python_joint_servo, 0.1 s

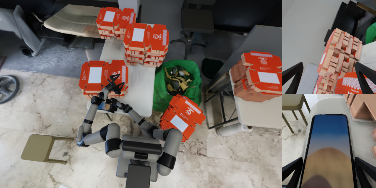R joints 0 -18 -52 -76 -30 29 -45, 358 338 15, -1 82 -57, 100 1 0, 88. L joints 14 58 21 -128 0 -25 -21, 493 207 309, 73 -68 5, -23 -32 -92, 89. Camera -35 14 1244, 41 2 -91, 10 -99 2
right.servo_j([0.000, -0.308, -0.901, -1.321, -0.529, 0.504, -0.792])
right.gripper.move(0.088)
left.servo_j([0.249, 1.012, 0.371, -2.230, 0.004, -0.444, -0.363])
left.gripper.move(0.089)

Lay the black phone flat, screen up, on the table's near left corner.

right.servo_j([-0.016, -0.275, -0.918, -1.426, -0.520, 0.592, -0.816])
right.gripper.move(0.090)
